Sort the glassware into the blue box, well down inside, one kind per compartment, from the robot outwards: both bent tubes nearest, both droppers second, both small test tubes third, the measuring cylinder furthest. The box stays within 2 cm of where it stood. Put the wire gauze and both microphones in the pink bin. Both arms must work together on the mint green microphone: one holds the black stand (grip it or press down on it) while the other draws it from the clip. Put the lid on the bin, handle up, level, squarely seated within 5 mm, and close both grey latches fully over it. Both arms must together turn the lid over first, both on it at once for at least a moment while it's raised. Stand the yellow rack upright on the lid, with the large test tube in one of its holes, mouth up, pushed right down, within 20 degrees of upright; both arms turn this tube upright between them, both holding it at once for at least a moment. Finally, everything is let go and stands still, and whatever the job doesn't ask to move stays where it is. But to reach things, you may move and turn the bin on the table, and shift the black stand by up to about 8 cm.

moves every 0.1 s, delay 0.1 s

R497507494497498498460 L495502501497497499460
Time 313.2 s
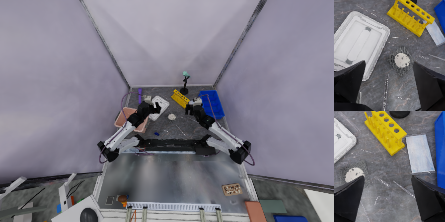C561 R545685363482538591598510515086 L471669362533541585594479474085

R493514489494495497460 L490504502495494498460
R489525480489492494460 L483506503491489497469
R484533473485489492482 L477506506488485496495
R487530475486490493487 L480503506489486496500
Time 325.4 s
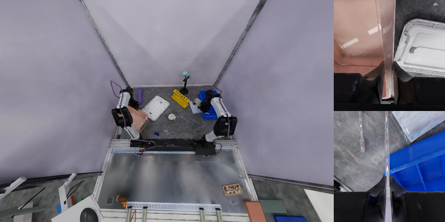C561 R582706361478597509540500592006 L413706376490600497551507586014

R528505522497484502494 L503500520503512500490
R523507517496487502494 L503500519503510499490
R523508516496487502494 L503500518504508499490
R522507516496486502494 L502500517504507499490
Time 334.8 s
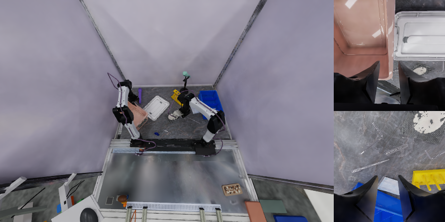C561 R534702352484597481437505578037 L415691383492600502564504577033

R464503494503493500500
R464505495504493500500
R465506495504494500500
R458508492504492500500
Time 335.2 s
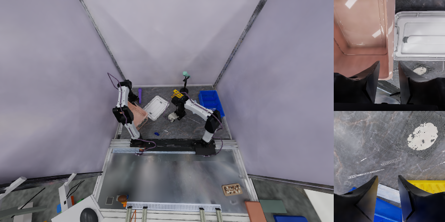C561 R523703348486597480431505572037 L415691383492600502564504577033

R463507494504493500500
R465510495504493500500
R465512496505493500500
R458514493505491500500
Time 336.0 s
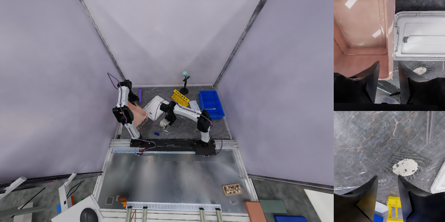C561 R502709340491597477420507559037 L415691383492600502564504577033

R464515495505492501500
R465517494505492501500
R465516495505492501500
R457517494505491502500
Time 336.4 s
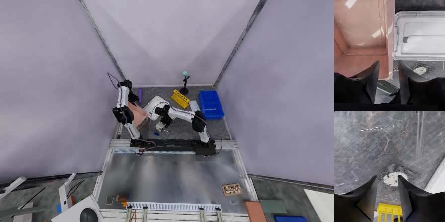C561 R493714336494597477415507553037 L415691383492600502564504577033

R465515495505492501500
R467516494504492501500
R470513495504493501500
R469512496505492501500
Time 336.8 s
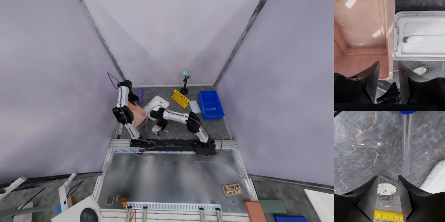C561 R482718333495597477412506546037 L415691383492600502564504577033

R476512495504493500500
R483513495504494499500
R487512497503494499500
R488511499504495499500
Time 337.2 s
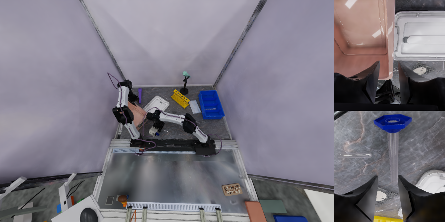C561 R475722331495597478409505542037 L415691383492600502564504577033

R489510500504495499500
R490510499504495499500
R493507500503495499500
R495508501503496500500
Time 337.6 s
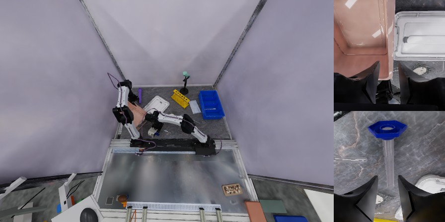C561 R472724330495597478409505541037 L415691383492600502564504577033

R497510501503496500500
R497512501503496500500
R497513501503496500500
R498513501503496499500
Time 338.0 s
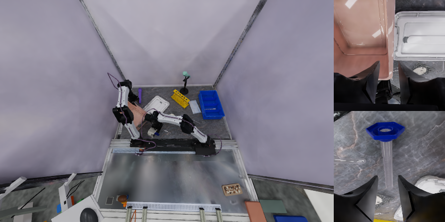C561 R471724330495597478409504541037 L415691383492600502564504577033

R500513501503496499500
R500512501503496499500
R500512501503496499500
R500511501503496499500
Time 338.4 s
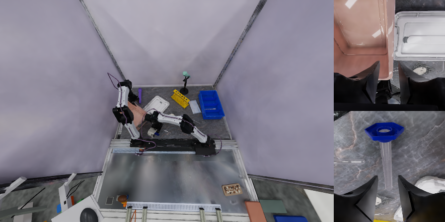C561 R471725330494597478409504541037 L415691383492600502564504577033

R500510501503496499500
R500509500503496499500
R499505500502497499500
R499503501
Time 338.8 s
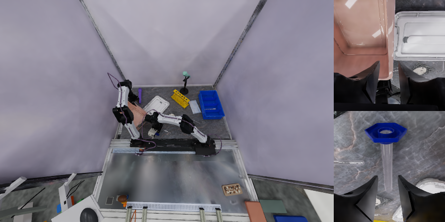C561 R471727330496598480408504538037 L415691383492600502564504577033

hold
hold
hold
hold
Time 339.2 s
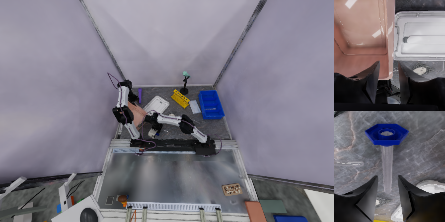C561 R471728330497598481407504537037 L415691383492600502564504577033

R499498501
R499498501
R499498501
R499497500
R499496501
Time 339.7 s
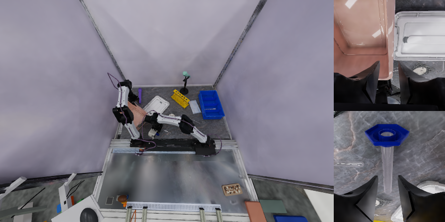C561 R471728330497598480407505537037 L415691383492600502564504577033

R499497500
R500498500
hold
hold
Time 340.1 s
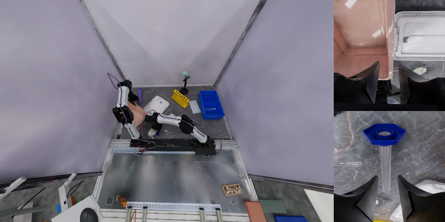C561 R471728330496598481407504537037 L415691383492600502564504577033

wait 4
R500507499
R500516499500501501500
R500523499
R501528499
R499522500
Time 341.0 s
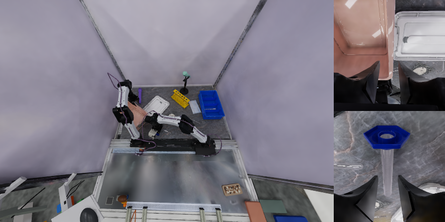C561 R472731330497598480407505537037 L415691383492600502564504577033

R497518501
R498518501
R500516500
R501516499
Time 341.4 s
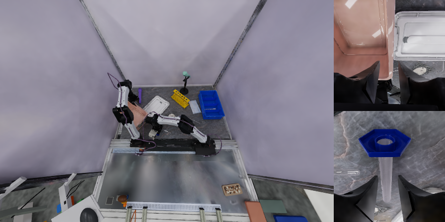C561 R471734330496598481407503537037 L415691383492600502564504577033

R501514499
R502513499
R503513498
R504513498499501499463
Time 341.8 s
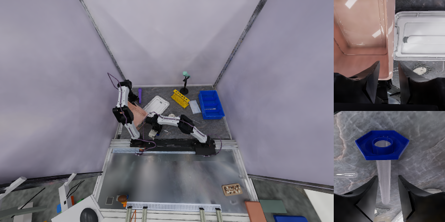C561 R470735330495598481407502537037 L415691383492600502564504577033

R504512498499501498463
R503510499499501499476
R504509498499501498481
R504509498499501498481
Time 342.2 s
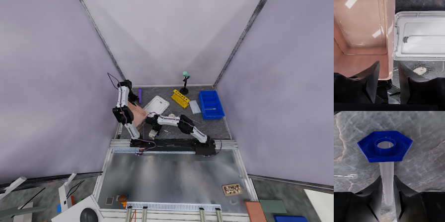C561 R470736330495598481407502537020 L415691383491600502564504577033

R505509497499501498481
R505506498
R505503498
R505500498
R504497498
R503497498
R503497498
R503497498
R503497499
R503497499
R503497499
R503497498
R503497499
R502498499
R500498500
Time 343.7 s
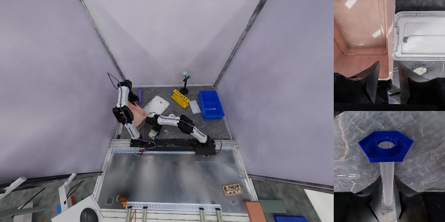C561 R471736330496598481408504538019 L415691383492600502564504577033

R498498500
R497498501
R497498501
R496498501
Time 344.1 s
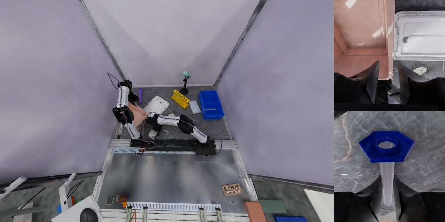C561 R472736330497598480408505538019 L415691383491600502564504577033

R496485501
R497473501
R506464508501502503490 L509500497502501500494
R517462514502504503490 L517500494504502499494
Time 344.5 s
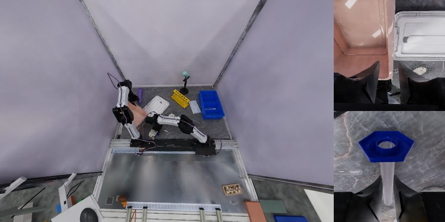C561 R471732330496598480408504538019 L415691383491600502564504577032

R526460517502506503490 L524500490505503498495
R533459523503508505490 L533497487508504497500
R536462525503509505490 L539493488512504496500
R538470525504510505490 L544493489514504495500
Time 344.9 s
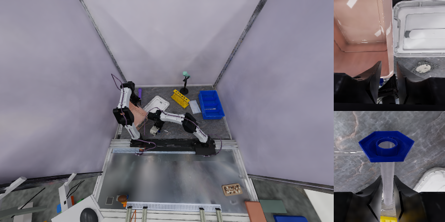C561 R478723335493598482410502544019 L421693378492600502567504574027

R526479519503507504490 L535494493512503496500
R525481519504507504490 L535496495513502495500
R524480521504507505490 L537498495513502495500
R531478523505508506490 L543500490513503494500
